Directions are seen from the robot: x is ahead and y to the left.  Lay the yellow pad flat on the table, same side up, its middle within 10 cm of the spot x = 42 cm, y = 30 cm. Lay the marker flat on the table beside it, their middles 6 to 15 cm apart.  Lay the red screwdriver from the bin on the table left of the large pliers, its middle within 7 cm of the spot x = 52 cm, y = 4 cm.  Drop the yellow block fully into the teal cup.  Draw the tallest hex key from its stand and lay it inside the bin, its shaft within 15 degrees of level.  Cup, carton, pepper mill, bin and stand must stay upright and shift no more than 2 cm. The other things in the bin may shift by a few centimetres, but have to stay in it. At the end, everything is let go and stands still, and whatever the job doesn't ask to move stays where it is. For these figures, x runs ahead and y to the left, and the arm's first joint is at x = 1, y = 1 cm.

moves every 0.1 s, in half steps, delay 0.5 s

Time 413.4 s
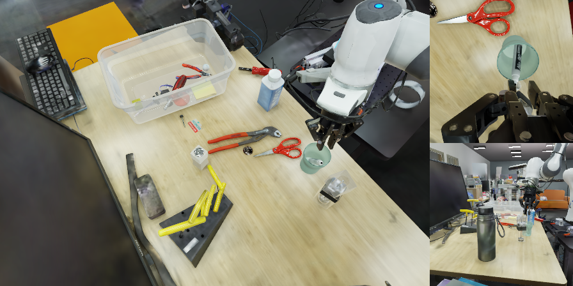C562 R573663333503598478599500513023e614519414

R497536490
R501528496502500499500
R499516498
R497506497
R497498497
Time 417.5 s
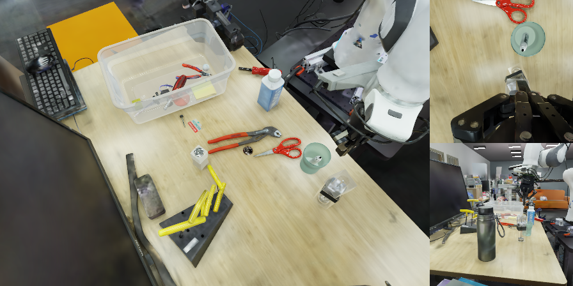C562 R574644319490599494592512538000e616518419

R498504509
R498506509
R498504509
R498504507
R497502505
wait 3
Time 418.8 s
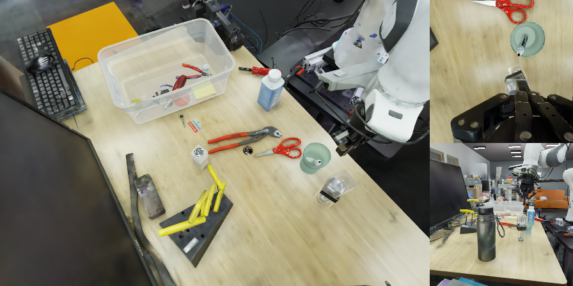C562 R574645321491599494592511537000e616518419

R495556545482570480500
R497562544482574480500
R500552533485564483500
R501544520488554487500
R502528508494536491500
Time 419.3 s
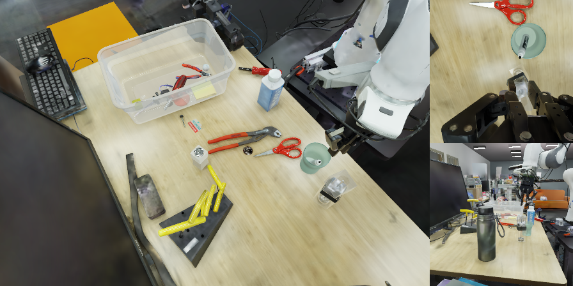C562 R572647323492599492595510529023e616518419

R501518498497524495500
R502512493499516496500
R502510491501512496500
R502510491501510496500
R502510491501508496500
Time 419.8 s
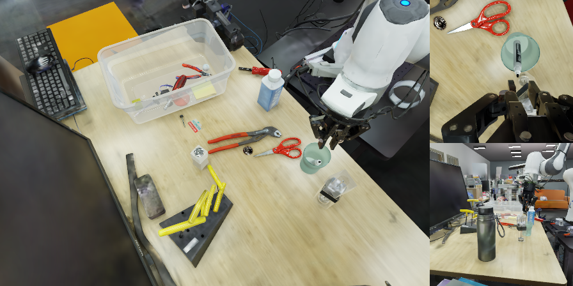C562 R571656330497599483600502494023e615518420

R502510491501506496500
R502508491
R501504489
R499502490
R500500492
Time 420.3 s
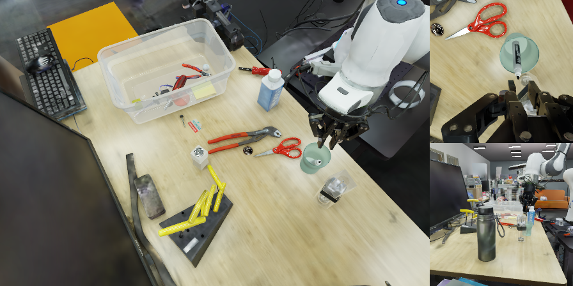C562 R571657331497598482599501488023e615518419

R499498496
hold
hold
hold
hold
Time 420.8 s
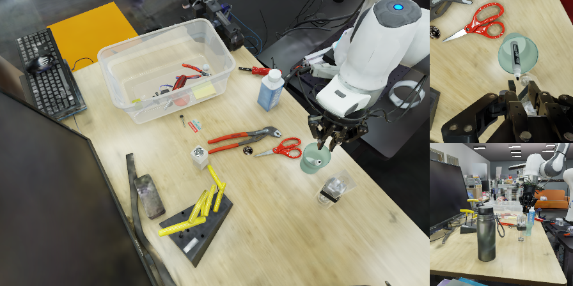C562 R571658330498599483599499485023e614518417

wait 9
R504516507
R505532513498500501500
R508560514
R508584514499498504500
R498592509502498506500
R488594503502498506500
R483584496502498506500
R482574488502498506500
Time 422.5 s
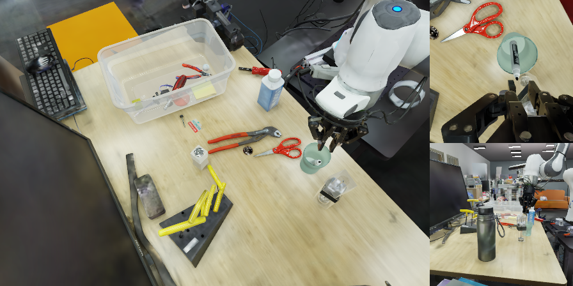C562 R572659330499598482599498485023e614518416

R485564481502496506500
R484556479502496506500
R488548487
R490542492501498502500
R491530496
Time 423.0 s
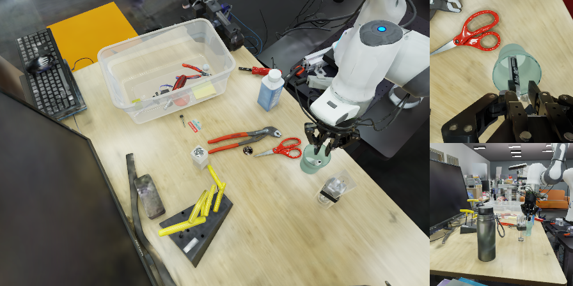C562 R573672333499598482599498484023e612521405

R488522495
R488514493
R488510493
R490510494
R490510494
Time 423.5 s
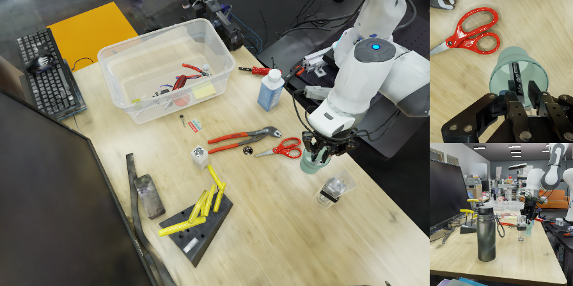C562 R573680332499599483599499485023e610525395

R491510496
R493510498
R496506499501500502477
R498502499501500502477
R500498500500500500481
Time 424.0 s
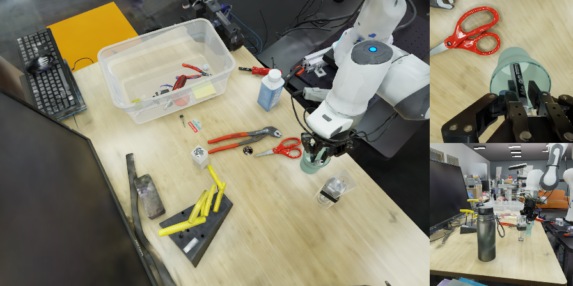C562 R573681331499598483599499485023e609525394

R502498499500500500484
R502498501500500500484
R502498501500500500484
hold
hold
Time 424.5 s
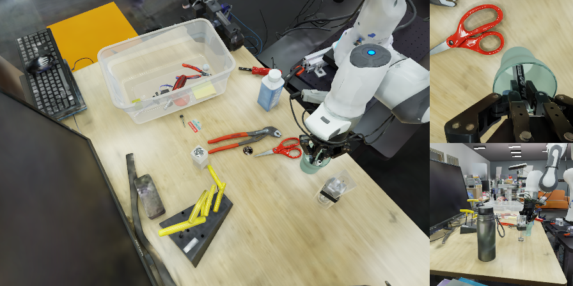C562 R572682331498598483599500485016e608526392

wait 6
R505482505
R508466508
R506438507
R507414504
R504388499501502496490
R501370498501500496490
R489364488511488501490
R474364480519476510490
R461386454532464519490
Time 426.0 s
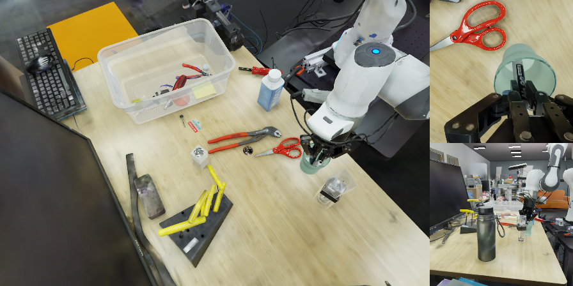C562 R571679330496598483599502487016e609525395

R447410433540458527490
R450442412546454534490
R454470394549452537490
R469500382551452536490
R479520373553450536490
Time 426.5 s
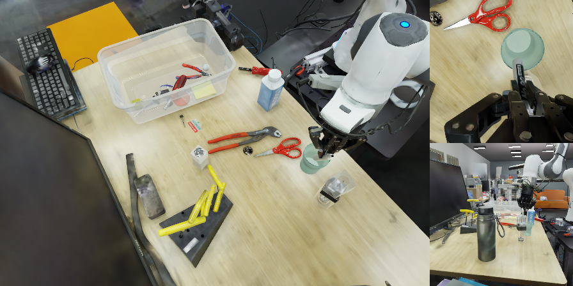C562 R570658325495599487600505498016e613519411

R493538372555450535490
R504548371555450537490
R515560384555448537490
R524568395555448535490
R537578420557448535490
